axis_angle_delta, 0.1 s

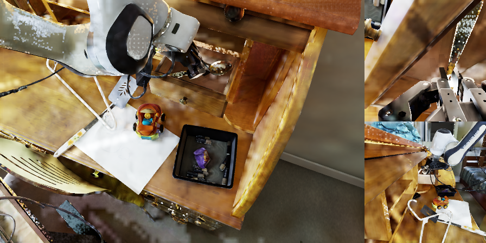R 725 -104 207, 45 -35 -82, 63 78 2, 8. Camera 373 -328 700, 35 30 -89, 64 -76 -1

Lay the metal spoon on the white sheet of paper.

position: -0.9 -0.3 2.8; rotation: 0.35 -0.92 -0.19 13.3; gripper: 0.0
